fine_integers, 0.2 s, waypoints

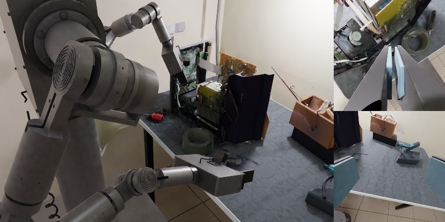R 310 -406 212, 93 0 -38, 10 -96 26, 82. L 456 42 241, 32 -22 -92, -56 -83 1, 3. Camera -144 -791 768, 45 71 -55, 84 -53 0
31033,-40578,21184,24533,3541,16509,8200,45604,4247,24068,28325,-8713,5674,329

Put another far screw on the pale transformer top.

31033,-40578,21184,24533,3541,16509,8200,46872,3882,24330,28215,-8625,5911,0
